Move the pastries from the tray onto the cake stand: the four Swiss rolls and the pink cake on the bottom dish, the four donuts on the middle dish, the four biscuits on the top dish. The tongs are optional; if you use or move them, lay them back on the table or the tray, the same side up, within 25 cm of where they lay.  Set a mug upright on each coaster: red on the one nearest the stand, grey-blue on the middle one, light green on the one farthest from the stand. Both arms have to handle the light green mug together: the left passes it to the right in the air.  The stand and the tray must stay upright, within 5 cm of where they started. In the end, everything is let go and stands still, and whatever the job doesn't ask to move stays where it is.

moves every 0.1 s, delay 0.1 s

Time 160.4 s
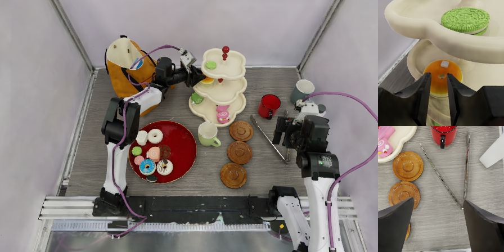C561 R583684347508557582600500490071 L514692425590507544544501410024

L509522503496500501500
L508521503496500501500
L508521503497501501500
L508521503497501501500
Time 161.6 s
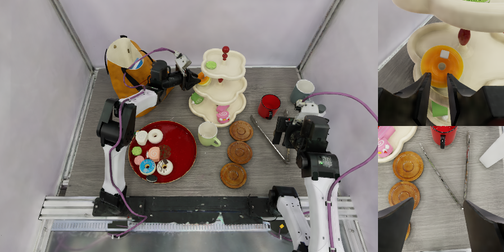C561 R583684347508557582600500490071 L504695421588512545546496411024

L484485487503503500500
L491483488504504499500
L494483490504503499500
L494484491504503500500
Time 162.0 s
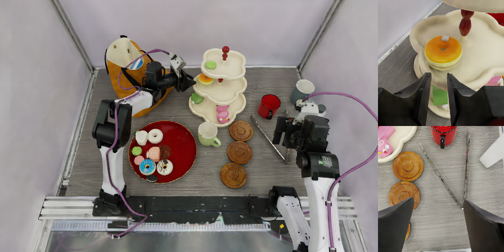C561 R583684347508557582600500490071 L502696420589512545545495411024

L494484492504502500500
L494483492504502500500
L494484494504502500500
L495489496503501500500
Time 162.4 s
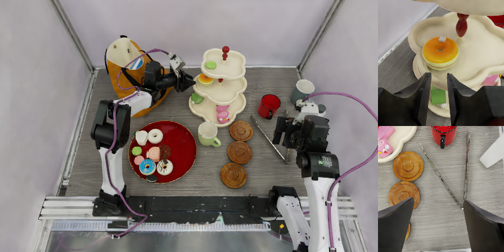C561 R583684347508557582600500490071 L501692418589510544544497410024

L498499499
L500506499
L501508500
L501507501
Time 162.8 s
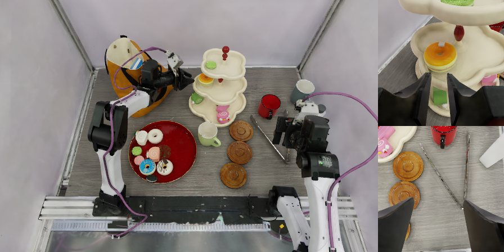C561 R583684347508557582600500490071 L500690417590510543544499410024

L501505501
L501505501
L501505501
L501505501
L501505501
L501505501
L505508503
L510512506
L513516509
L517515511
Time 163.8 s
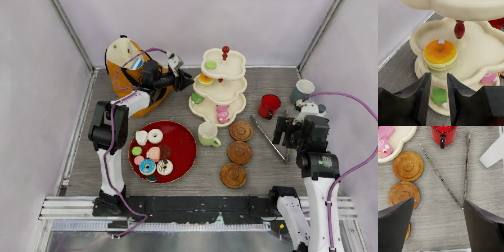C561 R583684347508557582600500490071 L501694418590512543543496410024

L520508512502498499500
L521500513504498498500
L520497513504497498500
L519497514503497499500
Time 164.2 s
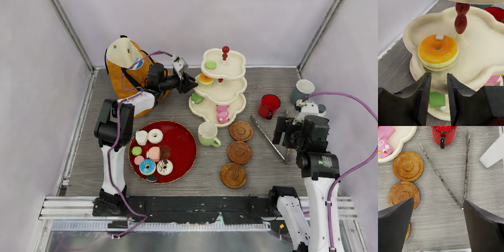C561 R583684347508557582600500490071 L506698419590512542543497410024

L519497514502498499500
L520497514
L520497514
L520498513
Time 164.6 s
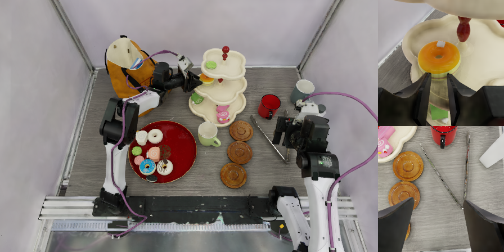C561 R583684347508557582600500490071 L510698422590511543543498410024

L519497512
L518498510
L513497508
L509497506
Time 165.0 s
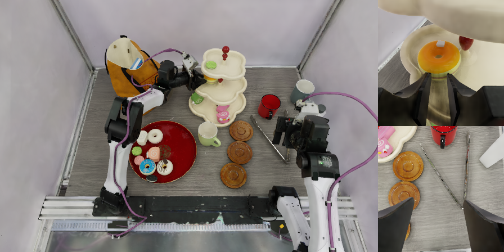C561 R583684347508557582600500490071 L515699425590511543543499410024

L506496505
L505496504
L505496504
L505496503
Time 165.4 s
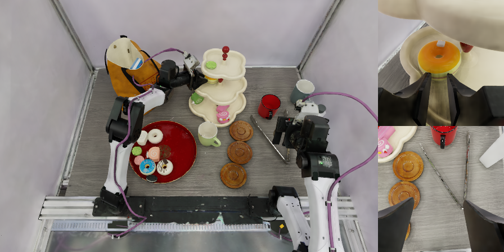C561 R583684347508557582600500490071 L516699425589511543544499410024

L497491498
L489486494
L476483488
L465479482
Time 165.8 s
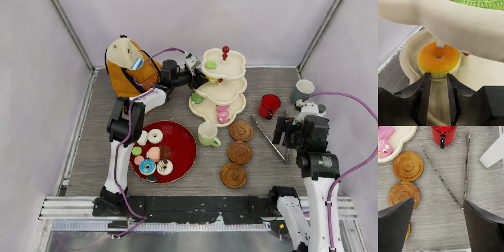C561 R583684347508557582600500490071 L516699425589512544545498410024

L458475477
L455473478503501499500
L463475481504502499500
L472478483505502499500
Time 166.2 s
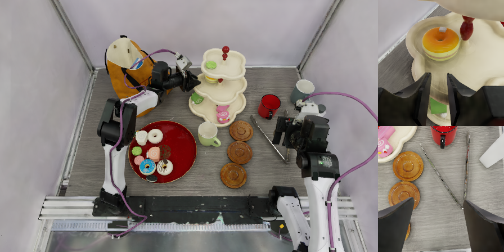C561 R583684347508557582600500490071 L504697421588514546547495412024

L484480487505503499500
L491482489505503499500
L493481492506503499500
L493481492506503499500
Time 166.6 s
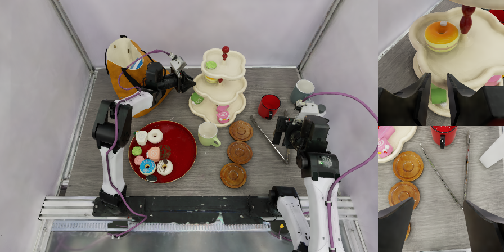C561 R583684347508557582600500490071 L502697419588514546547494412024

L493481493506502499500
L493481493506502499500
L493481495506502499500
L495485497506501499500
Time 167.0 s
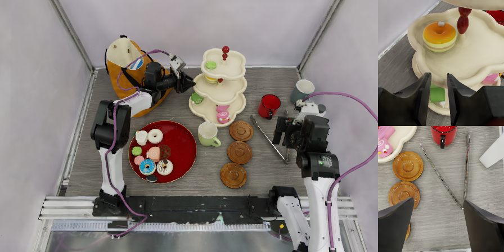C561 R583684347508557582600500490071 L501694418588512545546495411024

L498493499504501499500
L500502499
L501507500
L501507501
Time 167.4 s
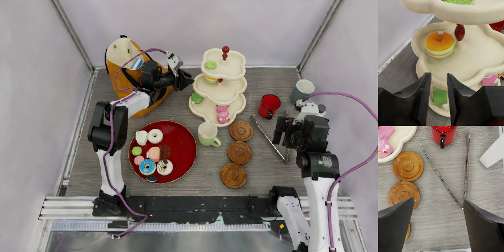C561 R583684347508557582600500490071 L500690417589509545545499411024

L501507501
L501507501
L501507501
L501506501
L501506501
L501506501
L501506501
L495508489497501504540
L490510477495502507540
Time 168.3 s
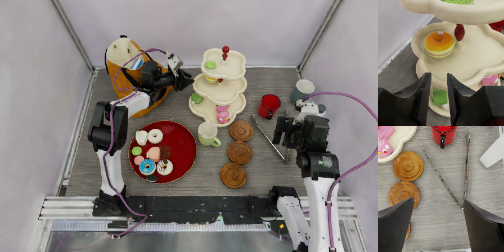C561 R583684347508557582600500490071 L500690417589509544545499411034

L478516454491505513540
L469509434490507517519
L461499424492509519515
L457497423493510520506
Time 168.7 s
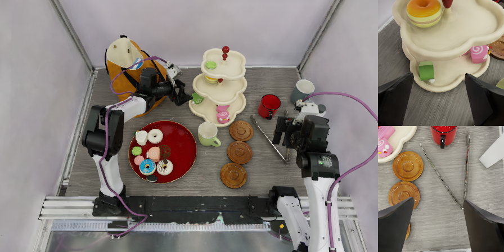C561 R583684347508557582600500490071 L493699403588527539542495409080

L455507428491510520500
L453521431488510520500
L449530432486511520500
L447532430487512520500
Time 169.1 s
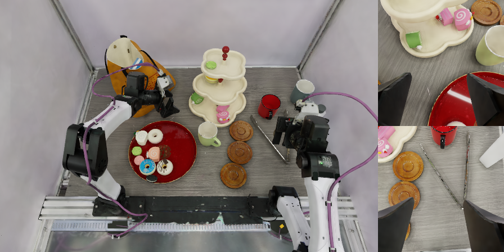C561 R583684347508557582600500490071 L479700386583545533537498407081

L446532433490514519500
L447533435494515517500
L460531462501510512500
L472530487507505507500
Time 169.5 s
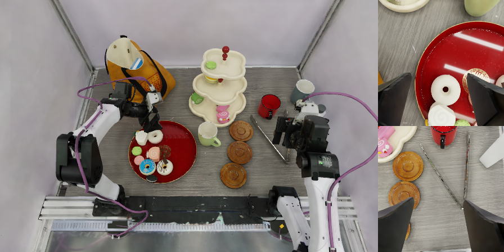C561 R583684347508557582600500490071 L462710372576561522530498404081

L488525495504501502500
L495521495499498499500
L498512496497498499500
L499507497497498499500
